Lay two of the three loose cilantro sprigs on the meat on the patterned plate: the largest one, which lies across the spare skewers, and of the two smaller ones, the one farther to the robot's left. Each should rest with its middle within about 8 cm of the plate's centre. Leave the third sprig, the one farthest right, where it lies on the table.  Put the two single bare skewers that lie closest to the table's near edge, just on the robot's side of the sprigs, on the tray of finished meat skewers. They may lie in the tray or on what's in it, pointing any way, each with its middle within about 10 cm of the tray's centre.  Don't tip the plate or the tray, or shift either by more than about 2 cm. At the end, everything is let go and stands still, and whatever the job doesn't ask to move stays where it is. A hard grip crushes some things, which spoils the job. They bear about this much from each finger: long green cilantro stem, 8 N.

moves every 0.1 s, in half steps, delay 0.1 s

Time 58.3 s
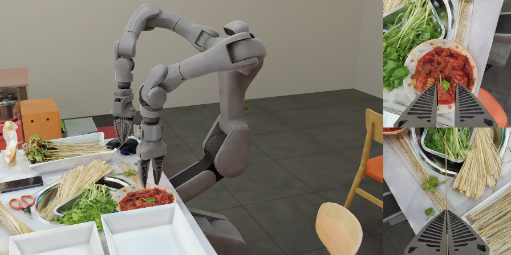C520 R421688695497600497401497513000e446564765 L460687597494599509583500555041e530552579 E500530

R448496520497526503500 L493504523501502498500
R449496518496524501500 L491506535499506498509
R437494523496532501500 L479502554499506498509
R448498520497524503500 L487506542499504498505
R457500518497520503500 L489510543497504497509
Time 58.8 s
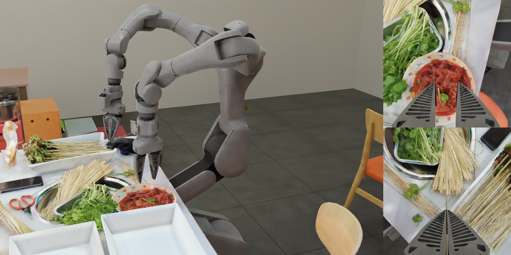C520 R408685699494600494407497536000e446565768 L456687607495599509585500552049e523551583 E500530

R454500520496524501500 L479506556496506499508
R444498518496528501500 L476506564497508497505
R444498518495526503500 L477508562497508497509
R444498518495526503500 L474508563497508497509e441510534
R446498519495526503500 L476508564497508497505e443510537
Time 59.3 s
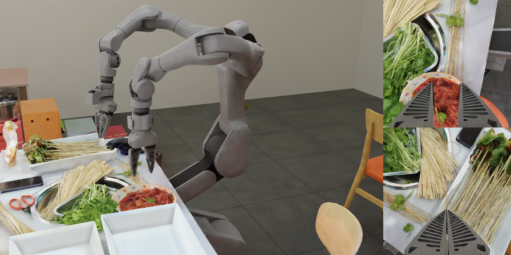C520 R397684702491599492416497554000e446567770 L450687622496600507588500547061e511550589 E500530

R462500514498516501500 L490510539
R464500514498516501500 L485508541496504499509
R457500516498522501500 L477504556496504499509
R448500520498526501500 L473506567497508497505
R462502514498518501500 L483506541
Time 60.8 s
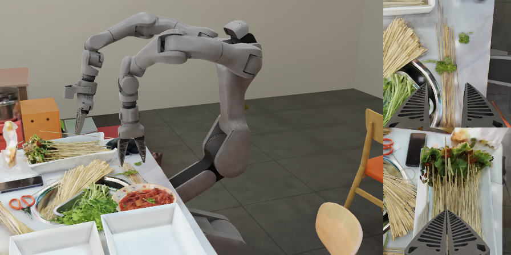C520 R371684709483598488451502587000e444574768 L436695660500600502594499535084e484556621 E500530

R478536512 L486526525
R484530512 L492524520
R489524509 L493518517
R491522508 L493514515
R493520508 L495512511
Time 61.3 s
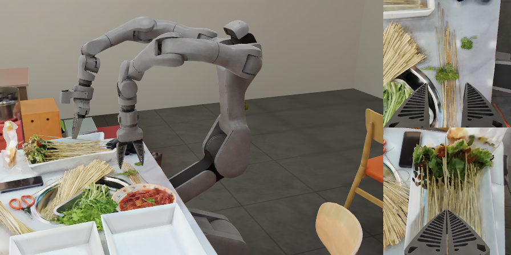C520 R367689710483598488451502587000e443579765 L434701664500600501594500535084e481559627 E500530

R493520508 L495512511
R494518506 L495512511e495502517
R492518506 L495512511e496500520
R490518505 L489510507
R492512506 L490504505
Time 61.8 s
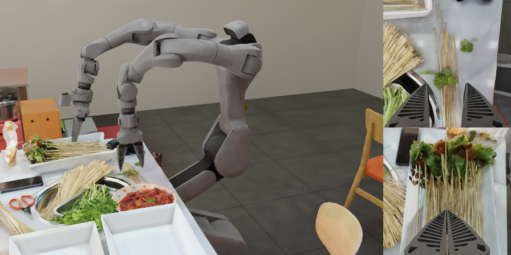C520 R366693711484598488451502587000e443581764 L433704666500600502594499535084e480561629 E500530

R494508506 L496502501
R494504506
R494504506
R494504505
R494504505
R496504505
R496504505
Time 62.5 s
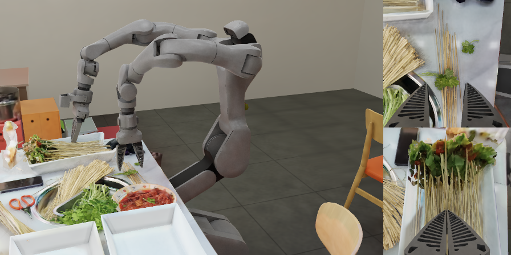C520 R366693711484598488451502587000e443582763 L433704667500600502594500535084e480561630 E500530

R497502503
hold
hold
hold
R500502500500502500522 L500508500
R500502500500502500522 L500514500500502500500
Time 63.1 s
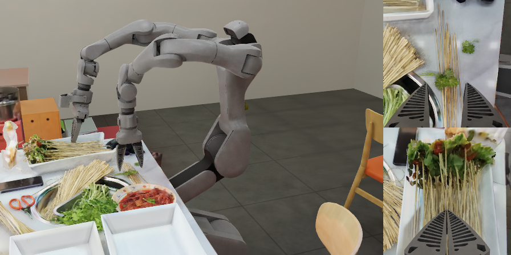C520 R365694711483598489451501587004e443582763 L433704667499600502594500535084e480561630 E500530

R502500499500500500514 L502520501
R503500497 L498524501
R500498500 L496522499
R498494499 L498520499
R500486500 L498514499500502500495
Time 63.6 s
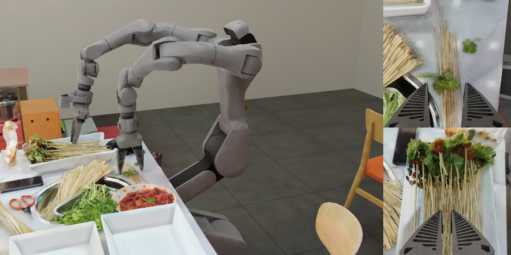C520 R366694711483598489451501587020e443581764 L433709667500600502594499535084e479564631 E500530

R502478501 L496508499500502500495
R508466502 L498504499500502500495
R513458504 L498502499500502500495
R510470501 L498502499498502499495
R512474502 L498502499498502501495
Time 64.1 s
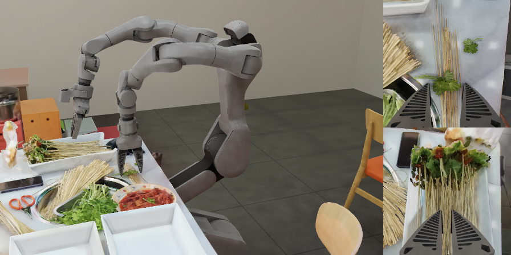C520 R366687712482598489452501588020e443578765 L433710667500600503594499535075e478565631 E500530

R518476503 L499502498499502502495
R515474505 L502502499500500500495
R513478506 L498500499500500500495
R510486503 L499500502500500500495
R510490503 L498500499500500500495
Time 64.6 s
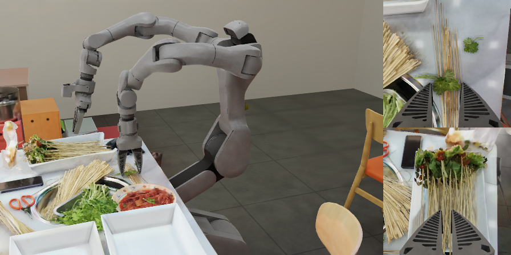C520 R369682712482598489452501588020e444574768 L433710667500600502594499534065e478565631 E500530

R511492504 L498500499500500500495
R513490504 L500500500500500500495
R511488504 L500500500500500500495
R510488503 L500500500500500500495
R508492502e501504511 L500500500500500500508
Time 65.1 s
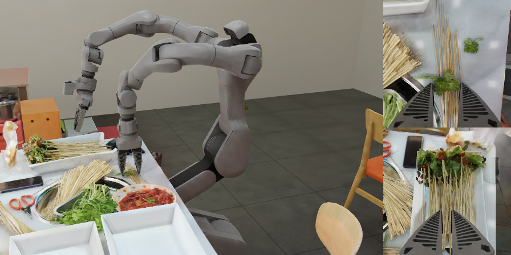C520 R371679713482598489452501588020e445572770 L433710667500600502594499534061e478565631 E500530

R506498502e500506508
R506504502
R503504503
R503502503
R503502503
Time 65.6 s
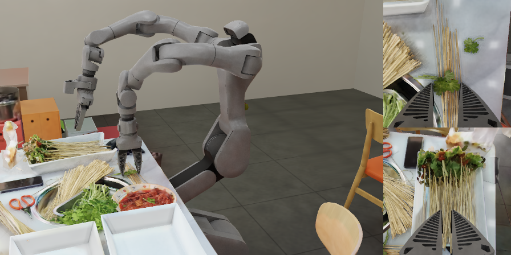C520 R371679713483598489452502588020e445573771 L432710667500600502594500534060e478565631 E500530

hold
hold
L505488491
L508476480
L511460466
